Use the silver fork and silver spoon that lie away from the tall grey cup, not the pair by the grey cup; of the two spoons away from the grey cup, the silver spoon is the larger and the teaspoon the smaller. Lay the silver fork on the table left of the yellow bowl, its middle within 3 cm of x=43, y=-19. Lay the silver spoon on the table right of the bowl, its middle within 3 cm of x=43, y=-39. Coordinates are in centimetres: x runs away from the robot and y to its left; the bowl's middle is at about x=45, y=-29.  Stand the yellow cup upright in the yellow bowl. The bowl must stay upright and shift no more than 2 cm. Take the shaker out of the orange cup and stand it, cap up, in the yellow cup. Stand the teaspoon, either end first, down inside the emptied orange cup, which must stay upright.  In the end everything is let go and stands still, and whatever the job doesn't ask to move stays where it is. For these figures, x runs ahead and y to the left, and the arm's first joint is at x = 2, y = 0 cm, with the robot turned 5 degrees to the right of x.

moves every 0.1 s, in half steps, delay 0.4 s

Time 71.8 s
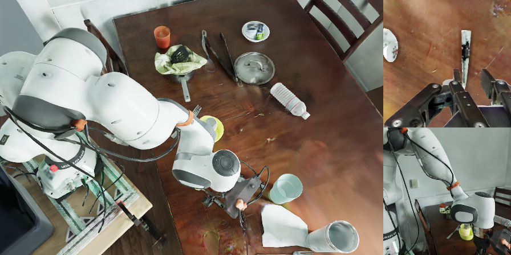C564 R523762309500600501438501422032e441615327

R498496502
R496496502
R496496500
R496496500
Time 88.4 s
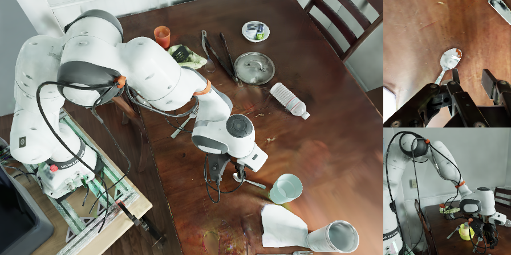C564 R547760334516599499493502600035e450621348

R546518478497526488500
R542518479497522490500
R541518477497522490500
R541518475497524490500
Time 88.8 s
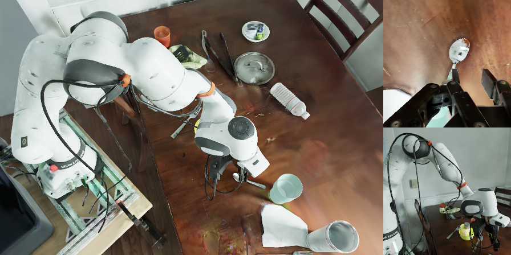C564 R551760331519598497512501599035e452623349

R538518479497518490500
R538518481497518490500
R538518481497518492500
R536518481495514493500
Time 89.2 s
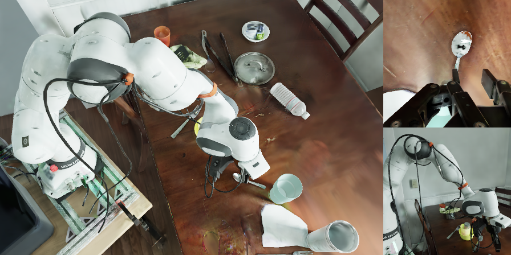C564 R553760329520598495523500597035e453624351

R532518484495510493500
R529518486495506495500
R527518489495504495500
R527518489495504495500
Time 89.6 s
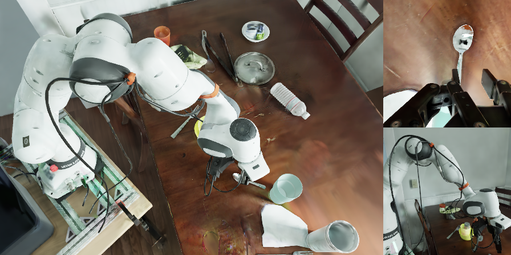C564 R555760327522597494531499595035e453625351

R527518489495504495500
R523516491496504497500
R515514494
R510508497
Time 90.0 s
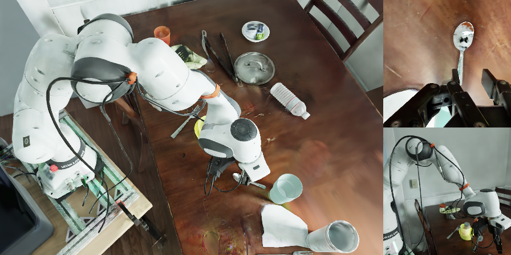C564 R555761327522597493533499595035e454626352

R504500500
R500496500
R498494500
R496494500
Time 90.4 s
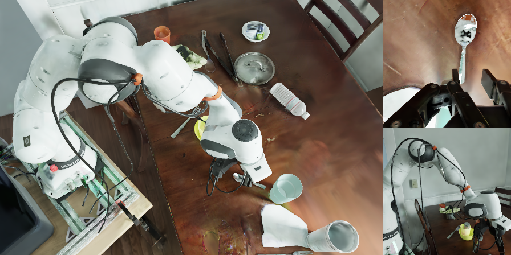C564 R558763326524597491534500594035e456628353

R494496501
R494496501
R494496503
R494496503
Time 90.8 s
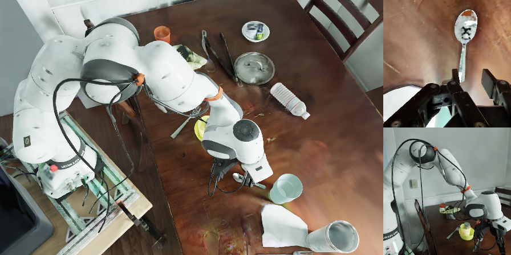C564 R559763325524597491535501594035e457629353

R494496503
R494496503
R494496503
R494496503
R492498501
R492498501
R492500501
R494500501
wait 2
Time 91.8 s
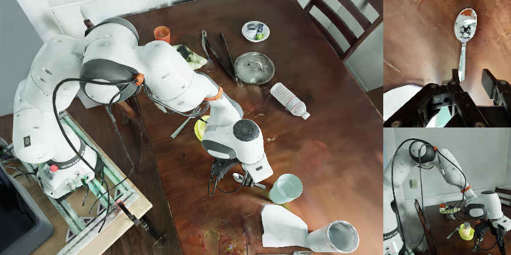C564 R559763325524597491535500594035e456629353

hold
hold
R498520500
R496536499
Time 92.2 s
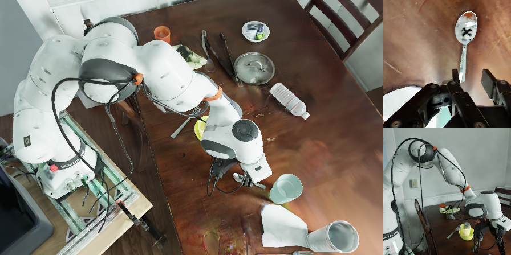C564 R558763325524597491535500594035e456628353

R496546499
R501542496
R509542493
R515540490
R517540490499498494500
R521536489499498492500
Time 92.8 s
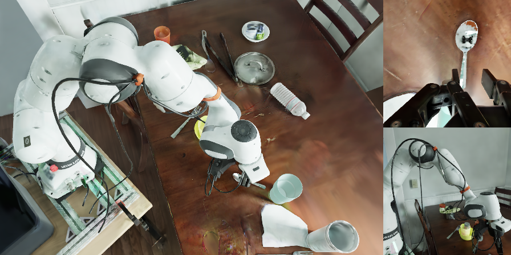C564 R556765326522597491535500594035e456629353

R521534489499498492500
R523534489497498492500
R523532491497498494500
R523530491497498494500
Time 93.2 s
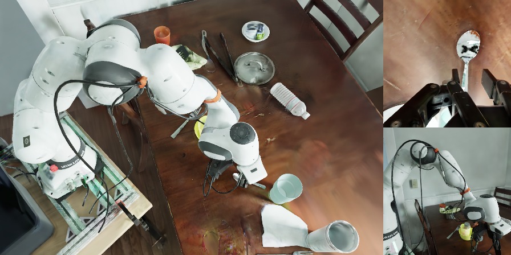C564 R555769326521597492535500594035e458630353

R525530491497498494500
R527526493499498492500
R529522492499498492500
R529520490499498492500
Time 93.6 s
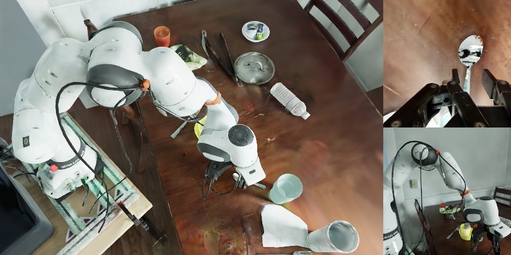C564 R554771326521597492535500594035e459631352

R529518490497498492500
R529516490497498494500
R527518491497498494500
R523518491
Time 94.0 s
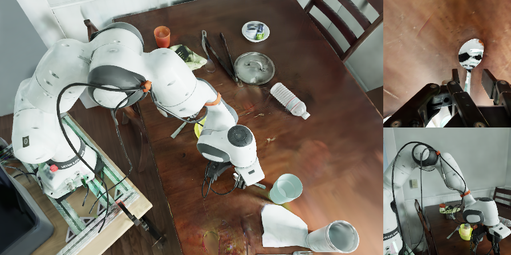C564 R554773326521597492535500594035e459632352

R517514492
R510508497
R504500500
R500496502
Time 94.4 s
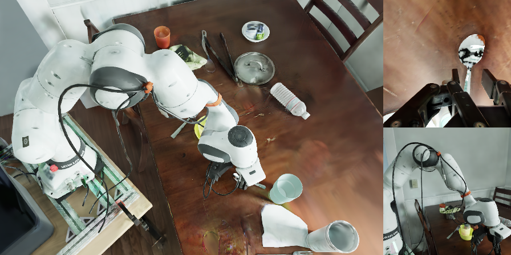C564 R556773326523597491535500594035e460633352

R499494504
R496494502
R494496503
R494496501
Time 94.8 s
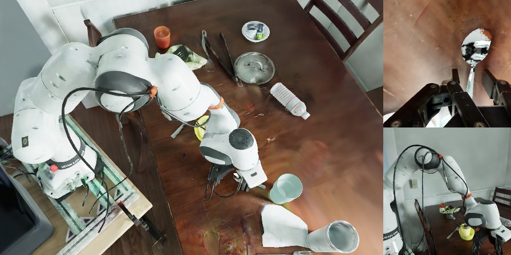C564 R558776325524597491535501594035e462636352

R494496501
R494496501
R494496501
R494496501
R494496501
R494496503
R494496501
R494496501
R494498501
R496498502
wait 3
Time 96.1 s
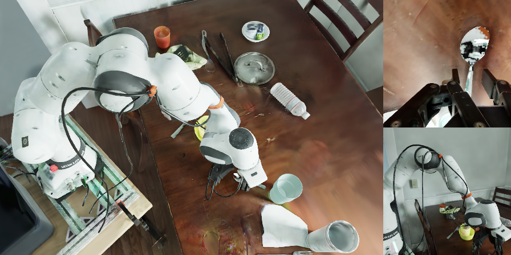C564 R558775325524597491535500594035e462635352

hold
R500502502
R500502500
R500502500500500500464
R500502498500500500464
R500502498500500500468
R500502498500500500477
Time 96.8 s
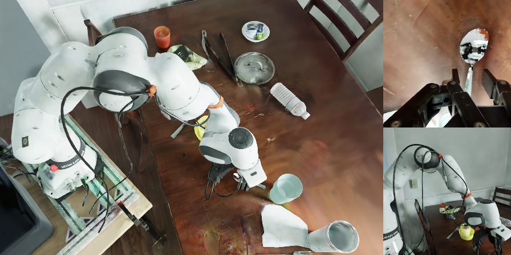C564 R557775325524597491535500594035e461635352

R500502500500500500487
R500502500500500500494
R500502500500500500494
R500502500500500500494
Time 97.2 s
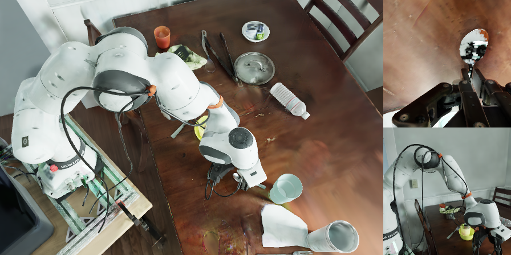C564 R557775325524597491534500594009e461635352

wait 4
R500472500
R498444502
R485408528502502502494
R468380552505504505494
R446376587509510511494
R429382610512514515494
R426406606510516515494
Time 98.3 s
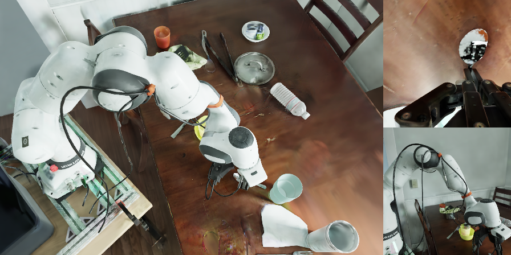C564 R558772325524597491534500594006e460633352

R428428590508514515494
R434446573506514513494
R451462540503512512494
R455464540501512510494
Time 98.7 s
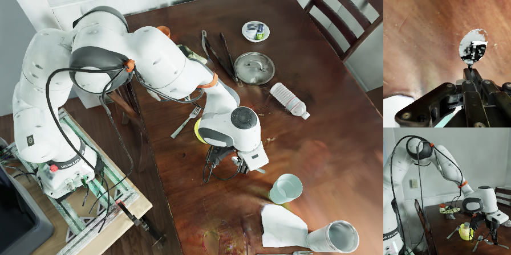C564 R553757339520598496537496593006e450623357

R455464544501512510494
R453460556503514512494
R462464547501512510494
R460464549501512510494
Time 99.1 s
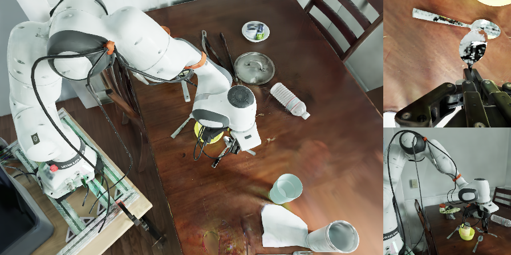C564 R545749353514599502541493591006e442616359

R458464552501512510494
R453462558501512510494
R463468545501512508494
R462466549501512508494
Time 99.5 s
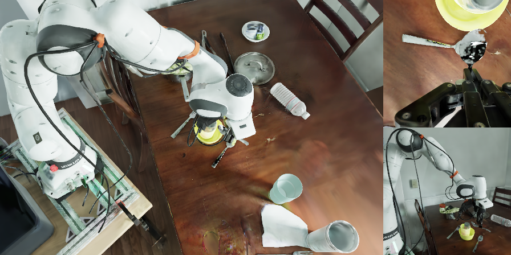C564 R540746362509599505545491589006e437613360

R458468554501512510494
R455466562503514512494
R462470551501512508494
R463470555503512508494
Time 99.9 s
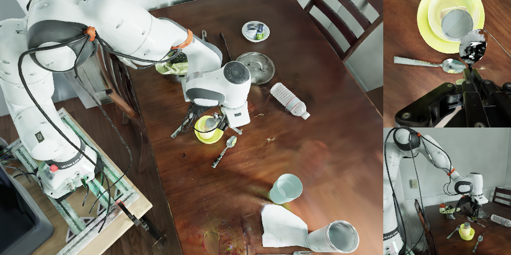C564 R534742372505600508549490587006e433611361

R459470558503512510494
R456468566505514511494
R464472555503514510494
R465472559505514509494
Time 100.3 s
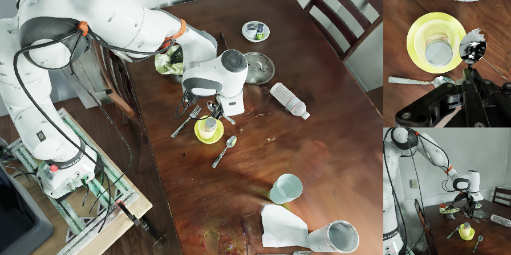C564 R528739382500599512552490585006e430609361

R462472563505516509494
R459472574507516511494
R465476559505514509494
R465474561505514509494
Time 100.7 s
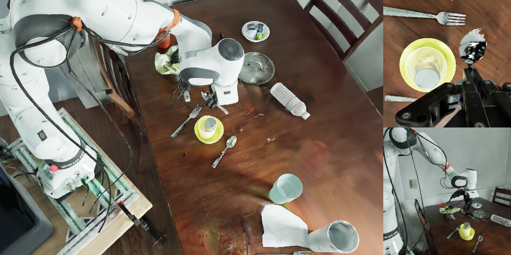C564 R523736392496599515555490583006e427607361

R464474565505516509494
R461472573507516511494
R467476561505514509494
R467476561505514509494
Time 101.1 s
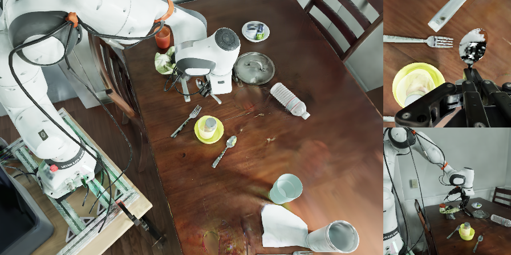C564 R517733403492598519559489580006e425607361

R468476564505516511494
R463474573505518511494
R471476560505516509494
R472476564505514509494
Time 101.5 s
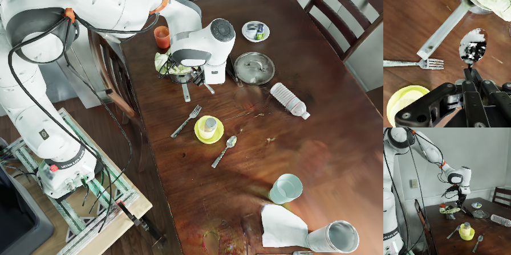C564 R511731413488597523562489578006e422606362

R470476568505516511494
R467474577506516513494
R476478563503514512494
R476478565503514512494
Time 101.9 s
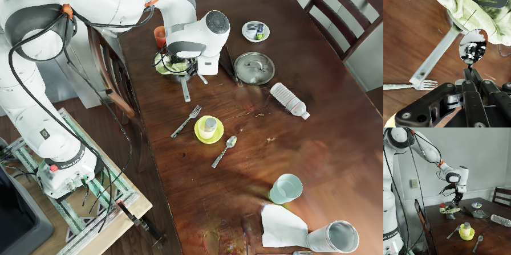C564 R505728423485595528566488574006e421605362

R474478570503516512494
R469478578506516513494
R478482565503514510494
R476484567503514512494
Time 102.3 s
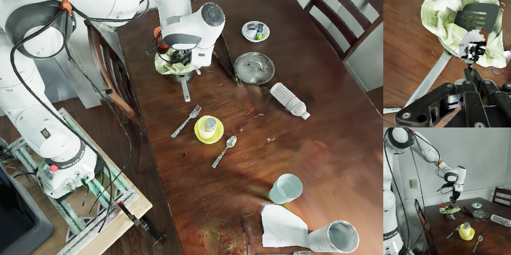C564 R499726434482593532569489571006e420605363

R477484571503516512494
R472484580506516513494
R480488567503514512494
R481492571503514512494
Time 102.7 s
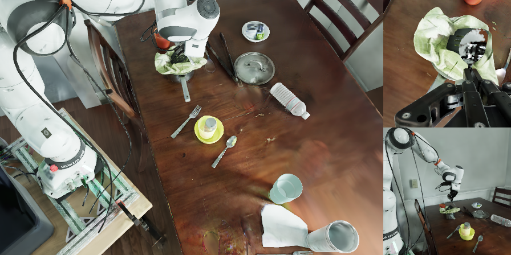C564 R493723444479591537572489568006e419605365

R481494577503516512494
R479496587504518514494
R487500572501516510494
R489504576503516510494
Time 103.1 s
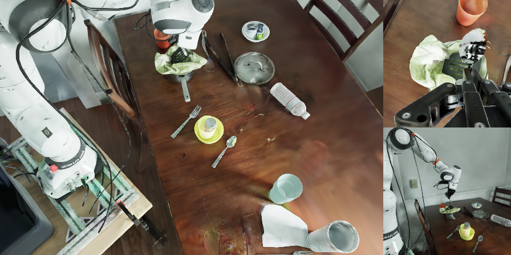C564 R487721454476588541575490565006e418605366

R490504582503516510494
R487506590505518509494
R493508577503516508494
R492512582503516508494
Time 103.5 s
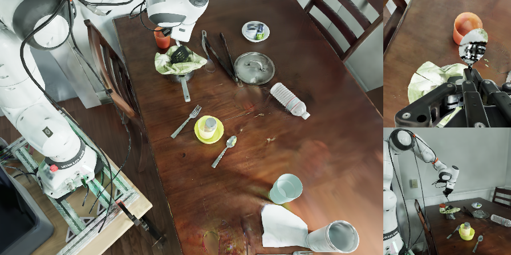C564 R480719465473585546578492562006e417606368

R491514586503518510494
R488514594503520510494
R494516579503518508494
R492524582503516508494
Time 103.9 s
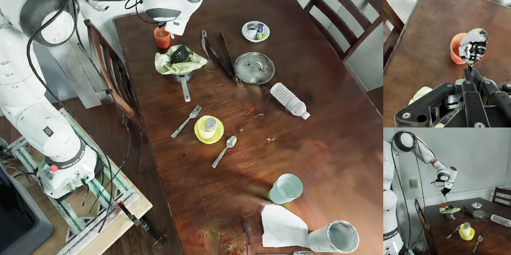C564 R475718475470581550580493559006e418607371

R490532584503518510494
R489536590503518512494
R499532571501516508494
R504542562501516508494
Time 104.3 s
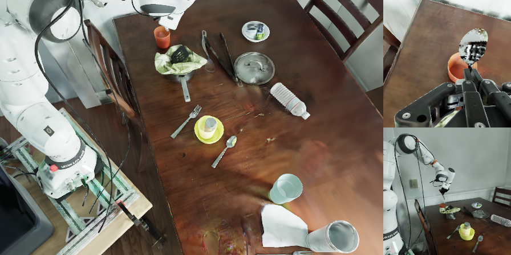C564 R469718485469578554583495556006e419609375

R510546551503516508494
R512548547503516508494
R515550538502512504494
R520548530502510502494
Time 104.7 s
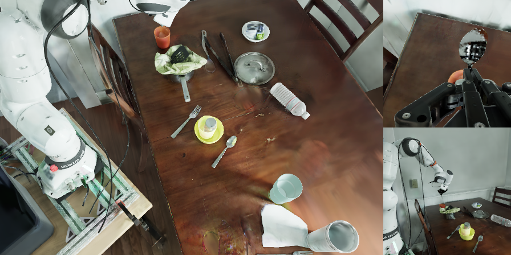C564 R464721495467575558585497553006e420612379

R521544524502510502494
R523534519500510502494
R524530517500508502494
R524528515500508500494
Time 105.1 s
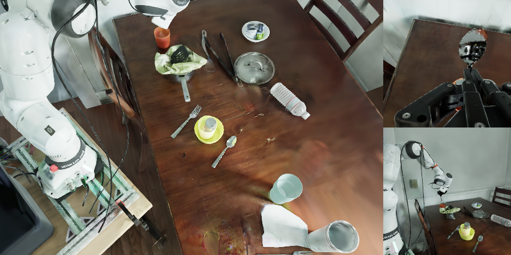C564 R462726499467572560587499549006e422615382

R526528515502508500494
R526528513500508500494
R526528511500508502494
R526524511500508500494
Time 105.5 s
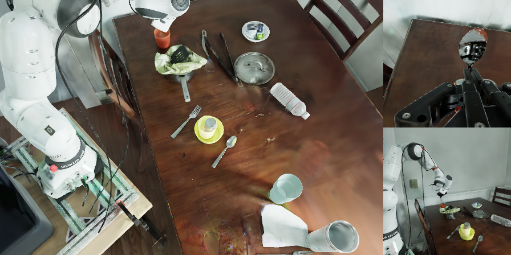C564 R462730500466571561588500548006e424617384

R524520513500508500494
R524516513500506500494
R524514513500506500494
R524512511500506500494
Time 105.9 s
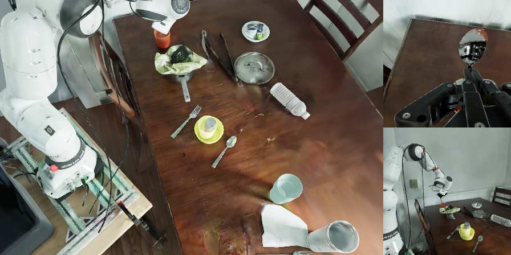C564 R462732500466571562588500547006e425617385

R524512511500506500494
R519512510
R513510506
R507506505
